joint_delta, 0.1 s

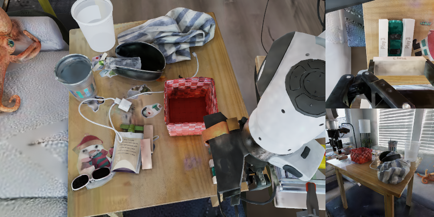R joints -87 42 132 -150 -33 115 -121, 282 251 60, 0 1 -100, 17 -99 -1, 74. Camera 452 415 660, 3 -45 -89, -100 -5 -1

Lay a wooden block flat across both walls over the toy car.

R502502497498495501504459
